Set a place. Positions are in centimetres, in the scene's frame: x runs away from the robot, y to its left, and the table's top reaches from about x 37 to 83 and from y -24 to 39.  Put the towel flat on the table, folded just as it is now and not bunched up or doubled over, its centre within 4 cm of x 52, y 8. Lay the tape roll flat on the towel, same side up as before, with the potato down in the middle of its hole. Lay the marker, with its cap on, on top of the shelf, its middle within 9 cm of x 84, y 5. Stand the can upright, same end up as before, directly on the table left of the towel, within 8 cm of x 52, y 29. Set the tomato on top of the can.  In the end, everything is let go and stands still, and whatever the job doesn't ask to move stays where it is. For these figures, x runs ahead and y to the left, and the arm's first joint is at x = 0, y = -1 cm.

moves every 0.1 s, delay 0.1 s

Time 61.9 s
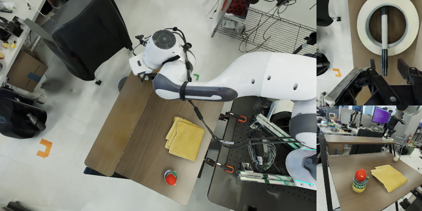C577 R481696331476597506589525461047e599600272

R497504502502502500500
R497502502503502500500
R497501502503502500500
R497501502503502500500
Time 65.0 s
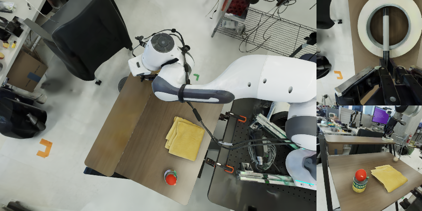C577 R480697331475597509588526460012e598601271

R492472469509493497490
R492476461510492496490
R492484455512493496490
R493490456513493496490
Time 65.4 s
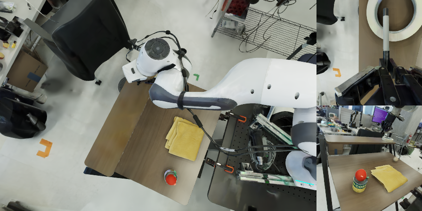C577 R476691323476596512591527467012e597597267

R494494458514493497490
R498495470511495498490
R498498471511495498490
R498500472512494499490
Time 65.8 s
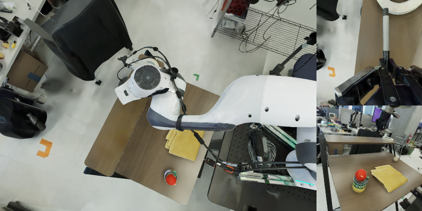C577 R471691309478595520594527477012e594593259

R495503468513493499490
R497501473511495499490
R497506476510495499490
R498508483510496500490
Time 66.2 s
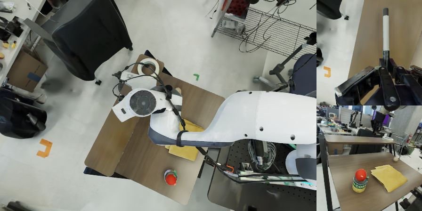C577 R469694299478594527595526486012e592592253

R498510488509496500490
R499509493508497501490
R499510497506498501490
R499510501505498502490
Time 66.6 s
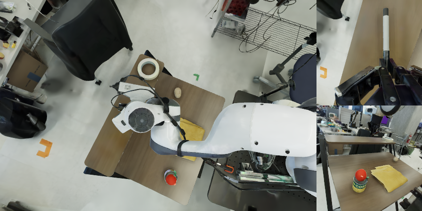C577 R468697293479592532596526491012e590593249

R499509504504499502490
R499509504503499502490
R498508504503499502490
R497507503503499502490
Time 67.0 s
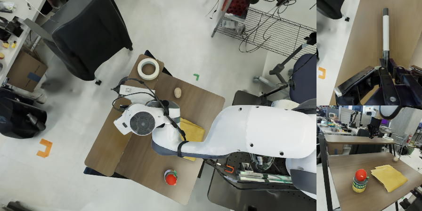C577 R469701293478592533596525493012e590595248

R497506503503499502490
R496505503503500502490
R496502503503500502490
R495499503503500502490
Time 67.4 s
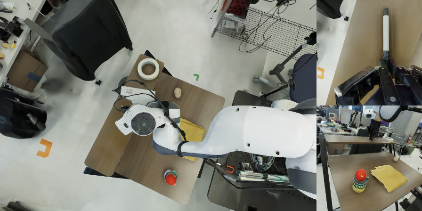C577 R469704293479592533597525493012e589596248

R495497503503499502490
R494496504503499502490
R494496504503499502490
R494496504503500502490
R495497503503500502490
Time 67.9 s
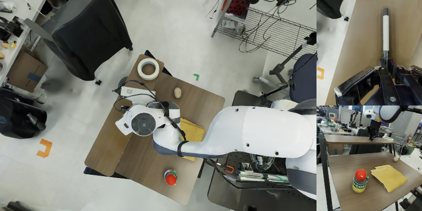C577 R469704293478592534597525493012e589596248

R496498502
R498500501
hold
hold
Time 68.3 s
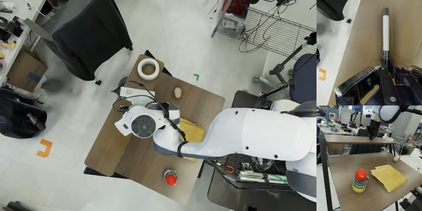C577 R468703294477590536596527494012e589596247

hold
hold
hold
hold
R500500499500500500519
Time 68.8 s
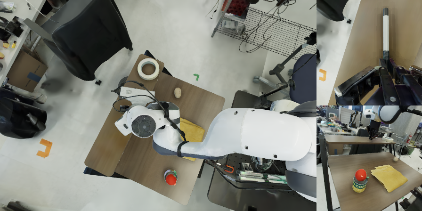C577 R468703294477590536596527494012e589597247

R500500499500500500519
R500499499500500500518
R500499499500500500515
R500499499500500500506
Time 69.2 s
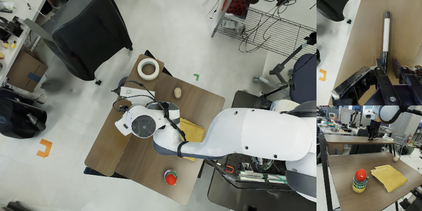C577 R468703294477590536596527494027e589597247

hold
R501489501
R502479502500499499500
R510475514500498497500
R520473526499497494500
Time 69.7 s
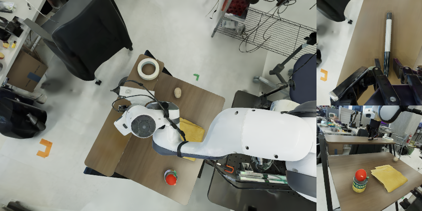C577 R467701294476590537596528494030e589596247

R523479526499496493500
R529485531498495492500
R532490530498495491500
R535493530497494490500
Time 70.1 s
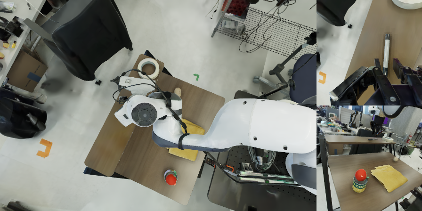C577 R470695304478590538597525497030e591593251

R536494531497494490531
R537494531497494490531
R536495530496494491528
R536496530496494491519
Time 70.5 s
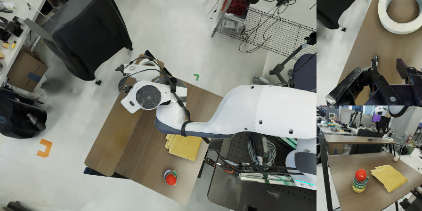C577 R477694317483591538598518501047e593592256

R536496530496494490509
R535497528496494490500
R534497528496494491500
R531497526495494492500
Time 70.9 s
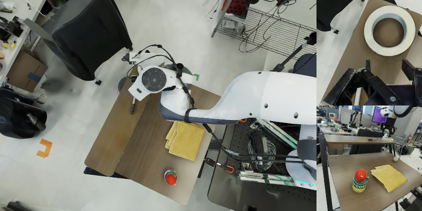C577 R486694329488592538599511505062e596591261

R528498523495495492500
R523498518495495493500
R518498513495496494500
R514499509495496495500
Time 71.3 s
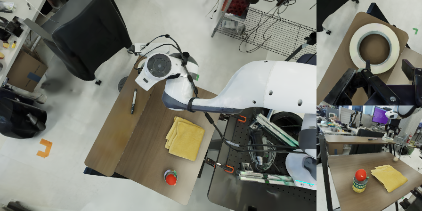C577 R493694339492592538600505508062e598591265

R511500506495497496500
R510501504496497497500
R508502503496497497500
R508502503496497497500
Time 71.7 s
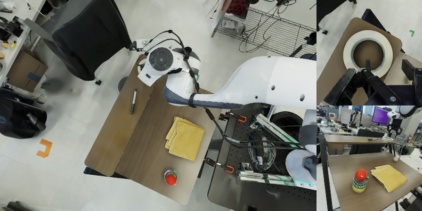C577 R496694343494592538600503509062e599591266

R508503503496497497500
R508503504496497497500
R507503503496498497500
R505503501496498497500
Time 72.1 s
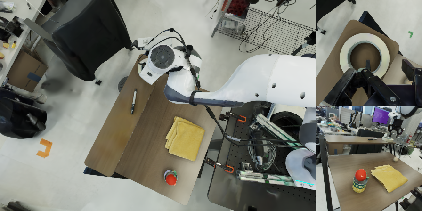C577 R498694345495592538599501511062e600591267

R503502498496498498500
R502502497496498498500
R502502496496498498500
R502502496496498498500
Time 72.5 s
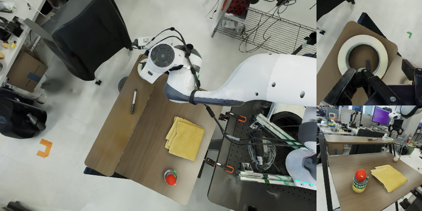C577 R498694345496593538599500511062e600591268

R501502497496499499500
R501501498497499500500
hold
hold
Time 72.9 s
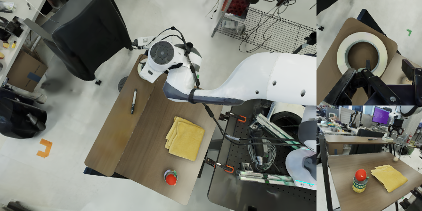C577 R499694345496594534599500512062e600592268

hold
hold
hold
hold
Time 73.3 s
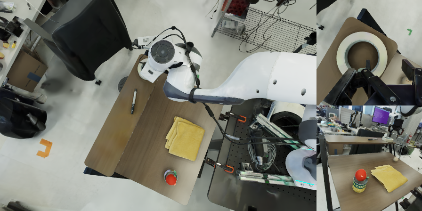C577 R499694345496594534599500513062e600592269

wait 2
R499508503
R499514506
R498518508
R497519510
R496516511
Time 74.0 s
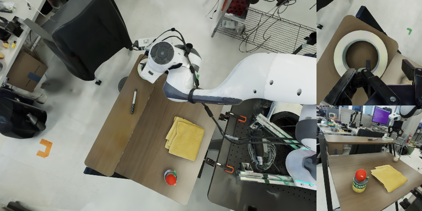C577 R499698345497594533599499512062e600594269

R495511510
R495508509
R496507507
R497508507
